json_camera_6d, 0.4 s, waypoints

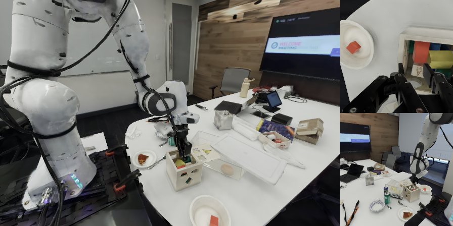R 61 202 635, 12 96 23, -40 -17 90, 36. Camera 649, 0 -90 -44
{"arm": {"position": [0.061, 0.202, 0.635], "rotation": [-0.908, 0.203, -0.366, -0.401, -0.168, 0.901], "gripper": 0.036}}

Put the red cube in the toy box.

{"arm": {"position": [0.139, 0.268, 0.522], "rotation": [-0.594, 0.346, -0.726, -0.803, -0.202, 0.561], "gripper": 0.036}}
